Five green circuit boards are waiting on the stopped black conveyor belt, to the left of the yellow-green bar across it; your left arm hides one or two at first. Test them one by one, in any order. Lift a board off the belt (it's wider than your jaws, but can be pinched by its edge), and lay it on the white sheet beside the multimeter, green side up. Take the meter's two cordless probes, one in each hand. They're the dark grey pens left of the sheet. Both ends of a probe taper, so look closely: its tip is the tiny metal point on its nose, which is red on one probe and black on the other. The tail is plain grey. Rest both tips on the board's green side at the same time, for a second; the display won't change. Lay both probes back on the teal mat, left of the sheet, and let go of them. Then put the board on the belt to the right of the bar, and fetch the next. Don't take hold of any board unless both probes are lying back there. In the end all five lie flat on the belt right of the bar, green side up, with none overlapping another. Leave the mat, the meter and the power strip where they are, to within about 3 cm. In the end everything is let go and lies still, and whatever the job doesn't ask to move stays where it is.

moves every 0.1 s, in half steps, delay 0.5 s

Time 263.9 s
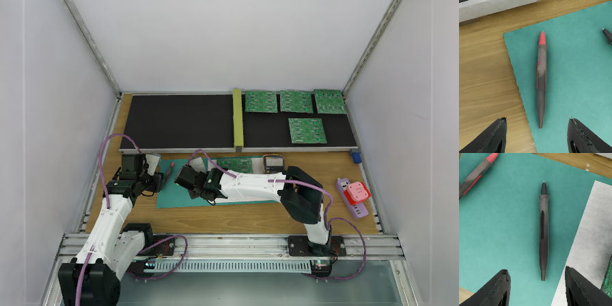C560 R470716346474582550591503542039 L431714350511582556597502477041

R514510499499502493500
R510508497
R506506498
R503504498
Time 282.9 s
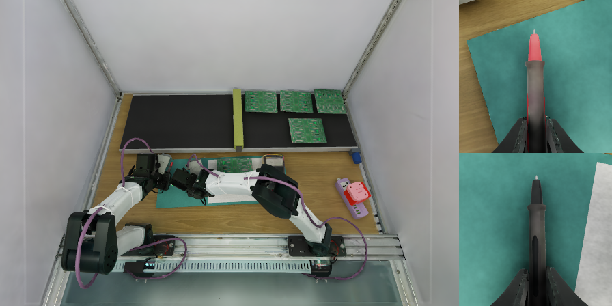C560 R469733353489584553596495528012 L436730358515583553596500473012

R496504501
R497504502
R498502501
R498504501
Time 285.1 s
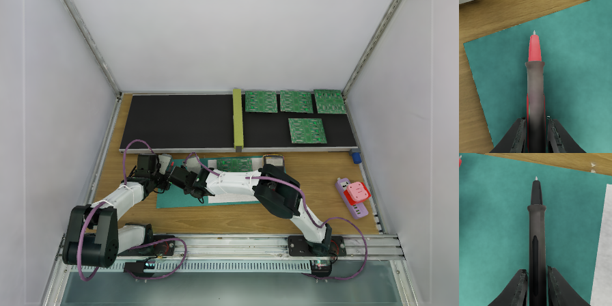C560 R465729355482581556596503528025 L436732360515582555596500473025

R528516491500496480500 L497510477490500500500
R531480491506492475500 L497498470486500501500
R539442492513484465506 L495478458480500500500
R544412491519478457506 L493460452476500501500
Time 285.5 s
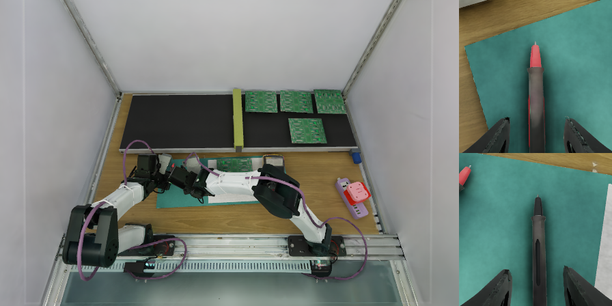C560 R465730355482581555596502528036 L436732360515582555596500473037

R539388495524472456509 L493422462480502500509
R536370497528470458506 L495394471483504498509
R525372503528472468508 L493392478488506497519
R522384506527474473505 L494400479491506495514
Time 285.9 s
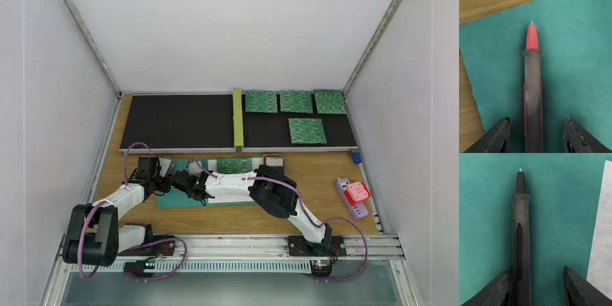C560 R469735353489583555596494529037 L436735357515585551596499473037

R519402505525478477500 L494416479492508493509
R520414502528476478506 L487420487495508494516
R522420498530474477506 L480416500501508494516
R520434497524480481500 L487436500501508494510
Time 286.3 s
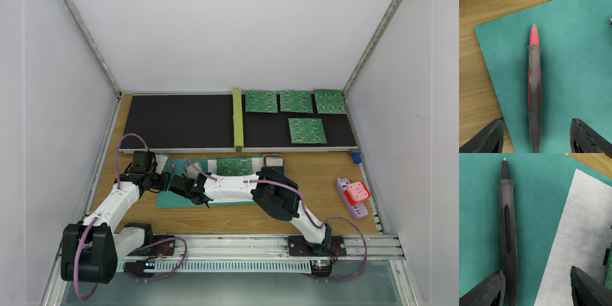C560 R475729351500580561587470539048 L435723355514586548597499474048

R522438498525480480505 L487444503502508496512
R526442497528480478505 L487452503500506497511
R538446493531476471508 L486452508504504499510
R540444489532474470506 L488452514510502500500
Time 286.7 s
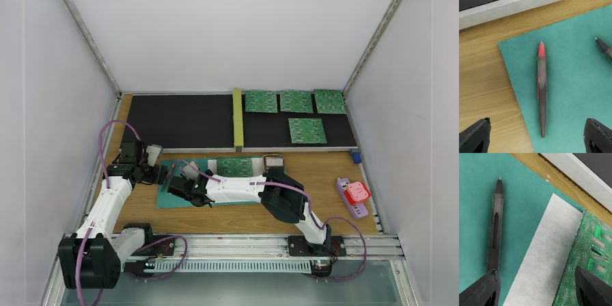C560 R477720351502573569578456545055 L431710355515586548597498474069

R538442490532472470508 L498466507507504499500
R538440493535474470505 L503476500503504498500
R536442494535474470508 L504476502503504498500
R535444493535474470506 L506476501503504498500
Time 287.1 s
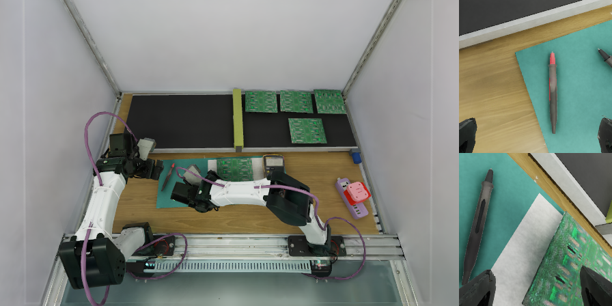C560 R481717350503566575566442548061 L427702357514585551597499475085

R532444492535474470509 L506476501
R531444491533474471505 L506478501
R523444494534476478508 L506480501
R519448495535478483505 L505490496
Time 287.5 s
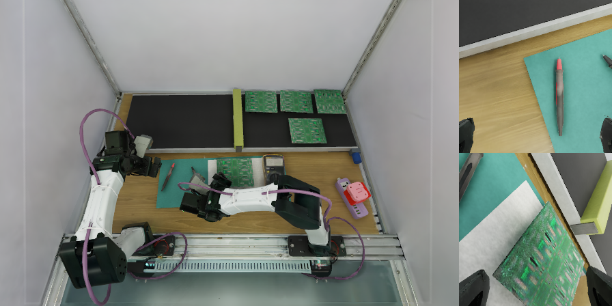C560 R489716347503556583546425548070 L426700359513584552597501475088

R521474504530482484508 L503498495
R521494511524486486505 L502500496
R520506515520490487500
R511506514512494493500
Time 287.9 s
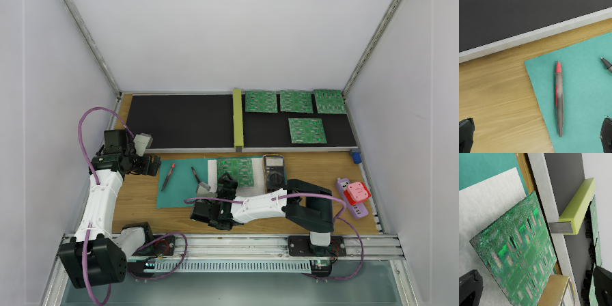C560 R495714344500544590524413543080 L426698359514583554597501474088

R501504514509496498500
R500506516504500499500
R506512513
R508512514500502497500
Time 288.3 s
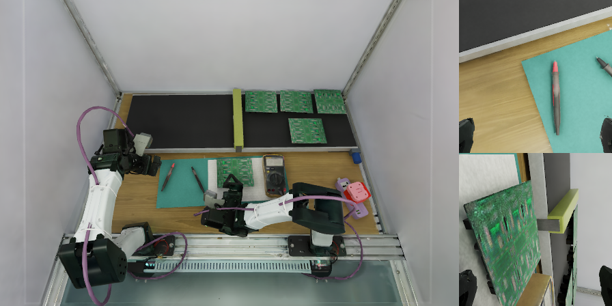C560 R501716343495535594507407535088 L426697359515584553596500473088

R509512511500502497500
R507510512498502497500
R509510508498502494500
R512510506497502490500
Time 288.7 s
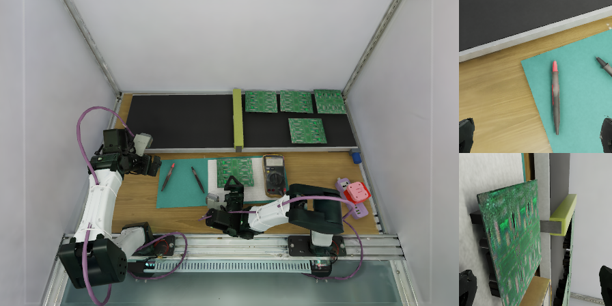C560 R502719344493532594502405532088 L426697359515584553596499473088

R511508504498502491500
R511508504498502491500
R509504505499502493500
R507502505498502494500
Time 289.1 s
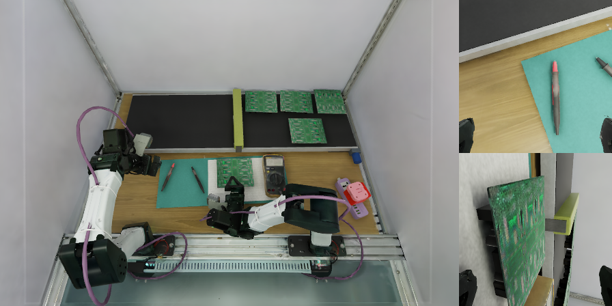C560 R503721344493532594501405532088 L426697359515583553596500473088

R507500505
R507500505
R505498506
R502498506
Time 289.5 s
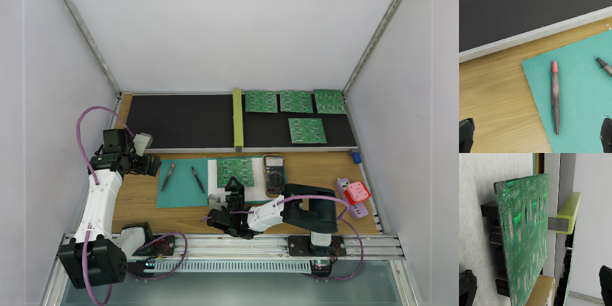C560 R503722344494533594498405533088 L426697359515583553596500473088

R498496504
R496496501
R494496499
R493494501
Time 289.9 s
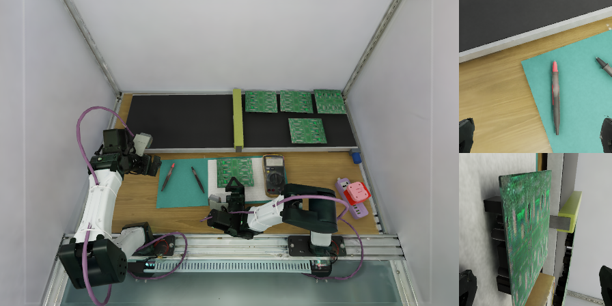C560 R504723344495533594496406533088 L426697359515583553596500473088

R493494501
R493494501
R486498508501498507500
R482500516500498513500
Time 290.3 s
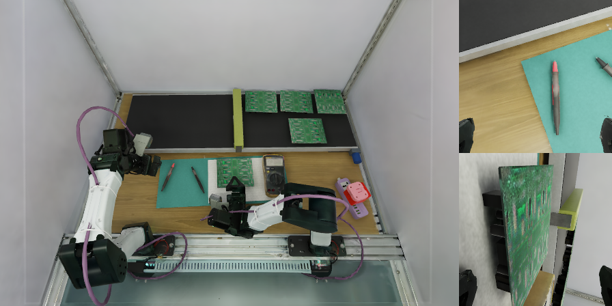C560 R505723345497533594495406533088 L426697359515583553596500473088

R481500525501496512500
R485502527501496507500
R492506519
R498512514
R501514512
R504516512
R510514510499500493500
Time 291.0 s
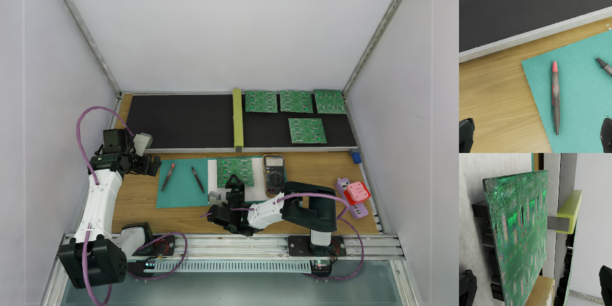C560 R504722347495533594499406533088 L426697359515583553596500473088

R515514506500500490500
R514514502500500490500
R513514500500498490500
R513514500498498491500
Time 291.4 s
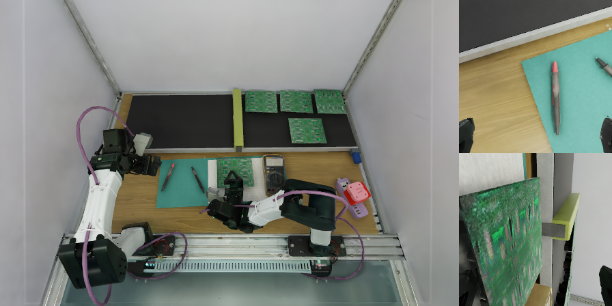C560 R502721350494533594501406533088 L426697359515583553596500473088

R512514499499498493500
R512514499499500493500
R510514497498500494500
R509514498
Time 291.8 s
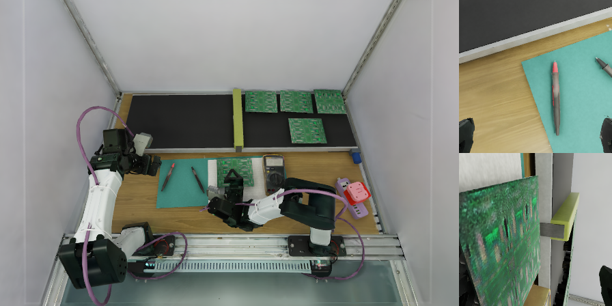C560 R503721352495533594500406533088 L426697359515583553596500473088

R509512498
R509512498
R506508498
R503504500
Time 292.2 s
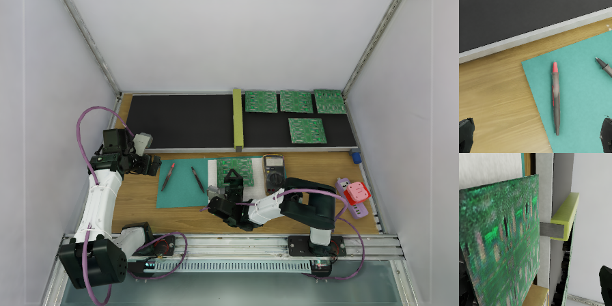C560 R503721352495533594499406533088 L426697359515583553596500473088

hold
hold
hold
hold
hold
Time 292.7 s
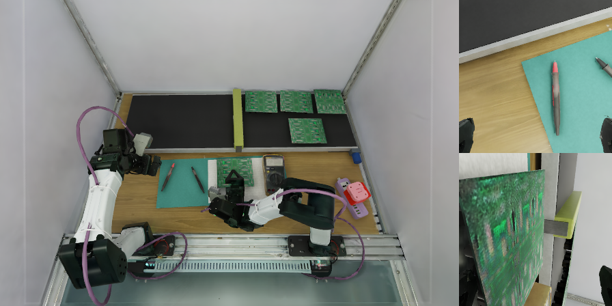C560 R504722352496533594497406533088 L426697359515583553596500473088

R499498498500500500460
R499498498501500502460
R497498500501500502460
R497496500501500502460
R498496501501500502460
R498496501502500503476
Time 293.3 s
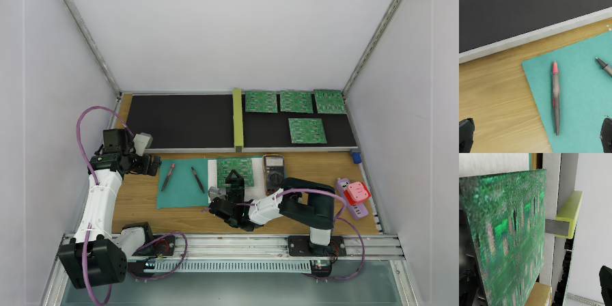C560 R504723352496534594497406534081 L426697359515583553596500473088

R498496501
hold
hold
R500504497
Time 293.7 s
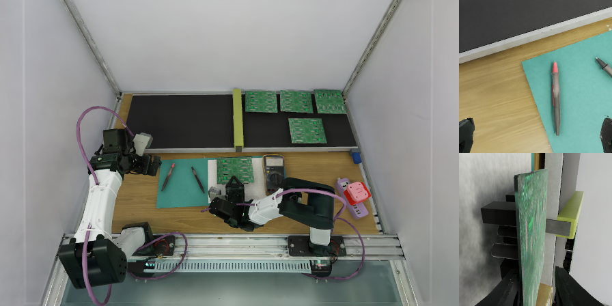C560 R504723352496534594496406534015 L426697359515583553596500473088

R505494493498498491498
R510486490496498485498
R518464484496498478498
R526444482495498471498
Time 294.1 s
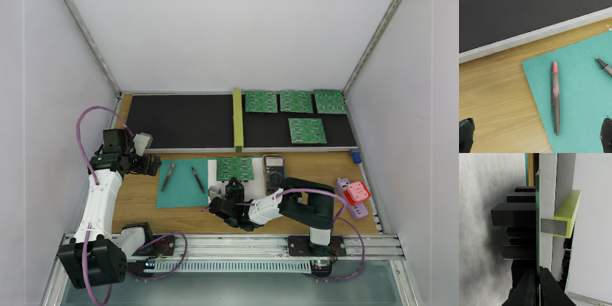C560 R504722352496533594498405533003 L426697359515583553596500473088

R523420487493498475498
R509400493496500485498
R496388498
R486380511503500513498
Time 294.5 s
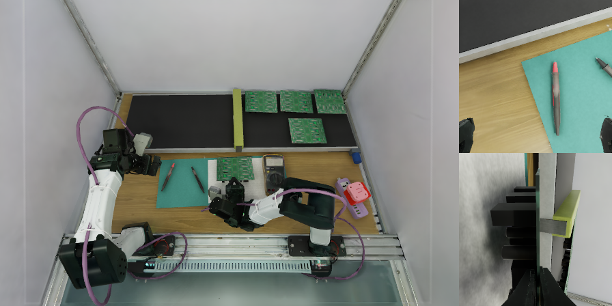C560 R505722352496533594497406533003 L426697359515583553596500473088

R485382522506498523498
R482378529508494532498
R481394528509496528498
R490400549512496531498
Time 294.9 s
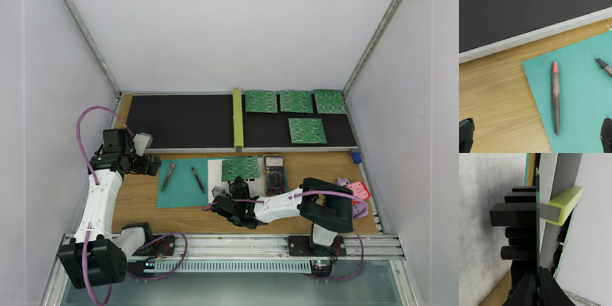C560 R509715350499538592484409538003 L426697359515583553596500473088

R495408565515496532498
R506406585517496535498
R504420563518496529498
R512438557516494520498
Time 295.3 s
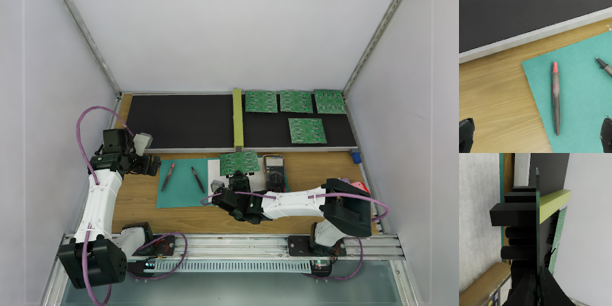C560 R508704351495539592488409539003 L426697359515583553596500473088

R519450556514492514498
R534456570513494513498
R530450558514498514498
R523448558514496514498
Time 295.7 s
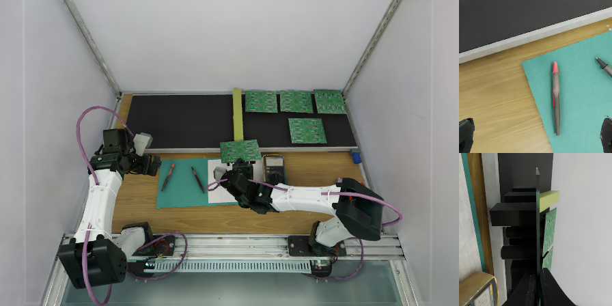C560 R510696361491537592496407537003 L426697359515583553596500473088

R517448560514494514498
R525450574513494513498
R523452565513498513498
R521450562516496513498
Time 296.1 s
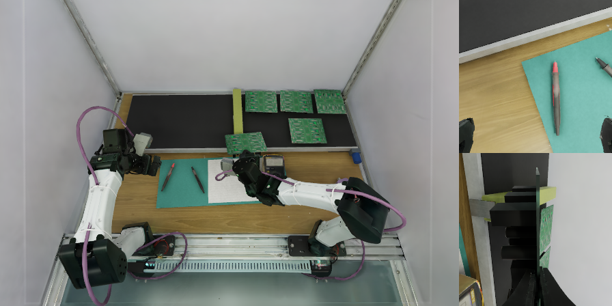C560 R518697371492537592495407537003 L426697359515583553596500473088

R516446566518496514498
R523442578521496517498
R524438573522500515498
R522448570524500514498
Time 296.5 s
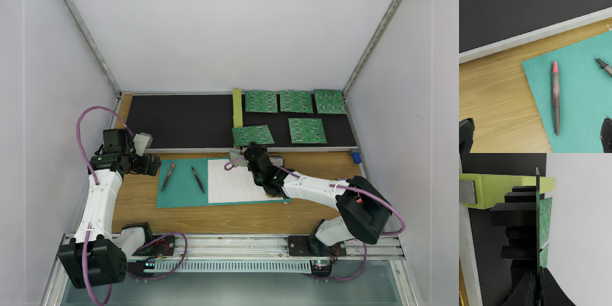C560 R523697378491538592494408538003 L426697359515583553596500473088

R519454569527500515498
R524464573528502516498
R524484560524506514498
R511496543524506514498
